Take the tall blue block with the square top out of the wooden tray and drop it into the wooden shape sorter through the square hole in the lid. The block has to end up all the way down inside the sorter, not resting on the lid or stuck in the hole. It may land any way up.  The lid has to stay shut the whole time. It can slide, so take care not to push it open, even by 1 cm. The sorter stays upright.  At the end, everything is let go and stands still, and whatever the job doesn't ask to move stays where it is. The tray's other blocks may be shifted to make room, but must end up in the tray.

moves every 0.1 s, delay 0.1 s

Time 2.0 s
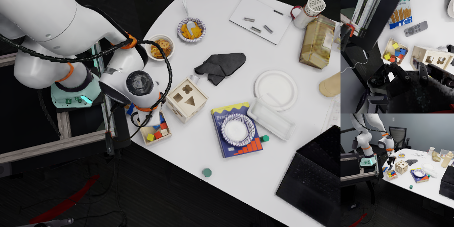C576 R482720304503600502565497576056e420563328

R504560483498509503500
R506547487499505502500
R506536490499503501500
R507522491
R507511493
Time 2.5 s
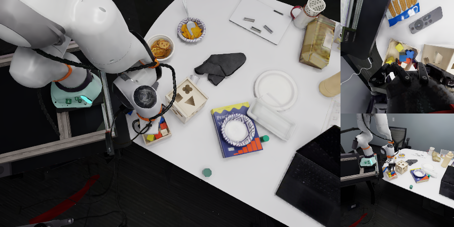C576 R480739300499600500572501569053e445572323

R507504495
R506500495
R505499495
R505499495
R504502496
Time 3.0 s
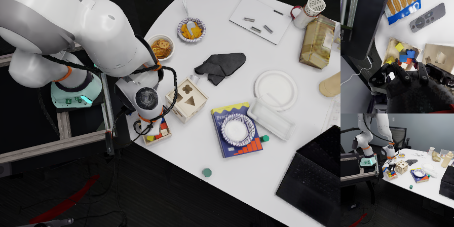C576 R481740299499600500573501569053e448574322

R503504497
R501505499
R500504499
R500503500
R500502500
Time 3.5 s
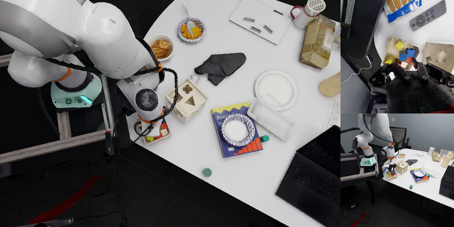C576 R482741298500600500573500569053e448575321

hold
hold
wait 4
R500503500
R499506499
R499508499
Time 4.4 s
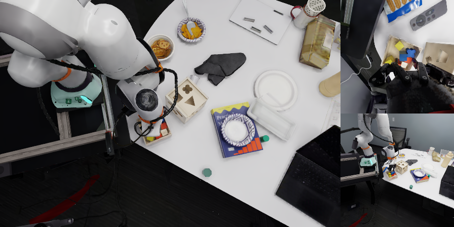C576 R482742298500600500573500569053e449576320

R499510499
R499510499
R500510500
R500510500
R501510500
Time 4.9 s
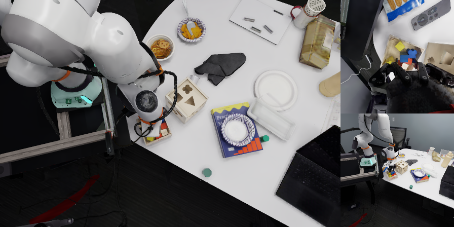C576 R482745298500600500573500569053e452578317

R501509500
R501510500
R500510500
R500510500
R500510499
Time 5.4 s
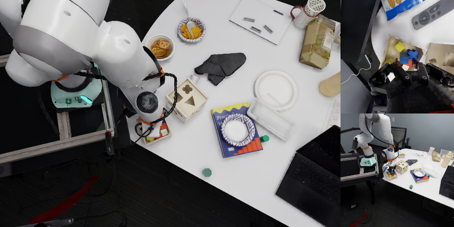C576 R482748298500600500573500569053e454581315

R500510499
R501509499
R501507500
R501504500
R501502500
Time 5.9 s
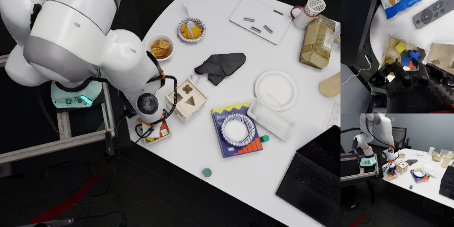C576 R482751298500600500573500568053e457584313

hold
hold
hold
R500500500500499500460
R500500500500499500460
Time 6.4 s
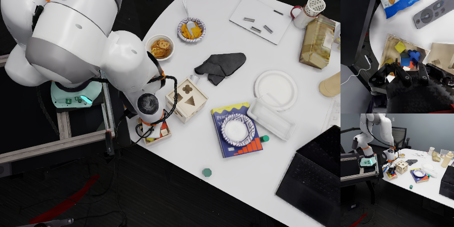C576 R482751298500600500573500568052e457584313

R500500500500499500460
R500500500500500500461
R499500500500500500471
R499500500500500500471
R499500500500500500471
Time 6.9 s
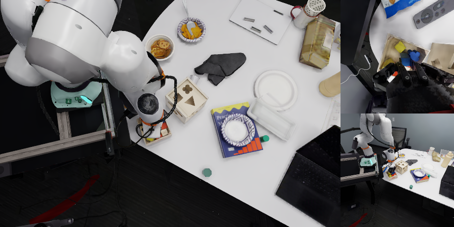C576 R482751298500600500572500569030e457584313

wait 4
R499494500
R499488500
R499474501
R499460501
R499441503
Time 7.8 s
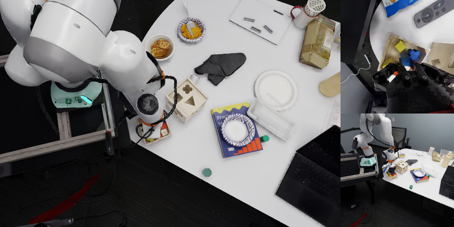C576 R482750297500600499572500569030e455582314

R499425508
R502414516
R504408525503502499490
R511412539505503499490e379457510
R516417548505504499490e387469501
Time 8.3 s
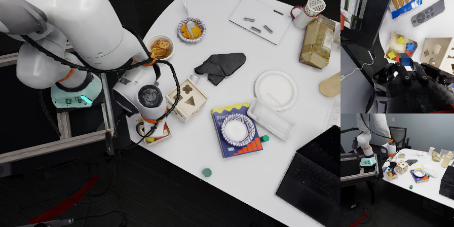C576 R485728295499600496571504571030e437568327

R527433557505504499490
R535449562504503499490
R540471564503502500490
R544487563502502502490
R538504553502503503490
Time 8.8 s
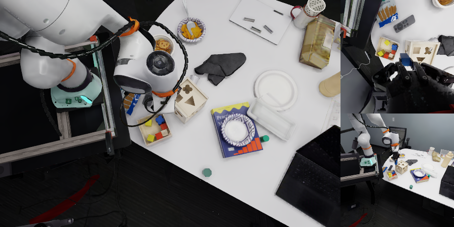C576 R498708313503600499572499570030e415562329

R533516542501503504490
R521523526501503504490
R514525515501503504490
R509518508501503502490
R507509506
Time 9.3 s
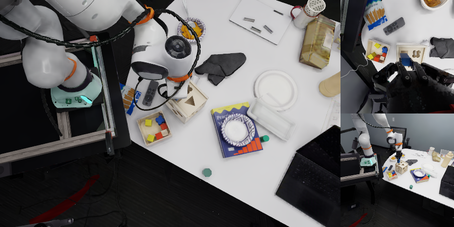C576 R506713325501600499573500569030e426563334

R506502507
R506498508
R506497509
R505497509
R504500508
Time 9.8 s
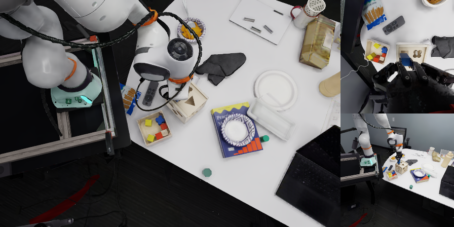C576 R507715325500600499574501568030e429564335

R502503506
R500503502
R499503500
R500502499
hold
